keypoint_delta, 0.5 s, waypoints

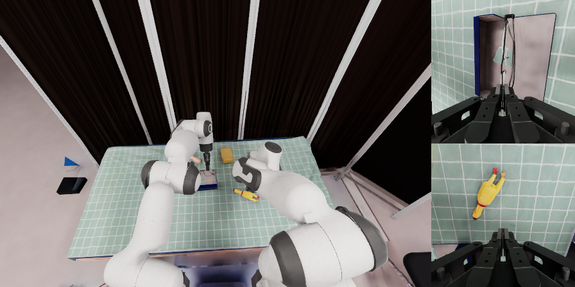R 149 949 509, -19 98 -1, 8 1 -100, 1. L -63 1044 697, 5 82 -57, -12 57 81, 3. Camera 1125, -1 76 65, 100 2 0

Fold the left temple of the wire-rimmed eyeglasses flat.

R500500500500500496500500505 L498535484504477467503478478
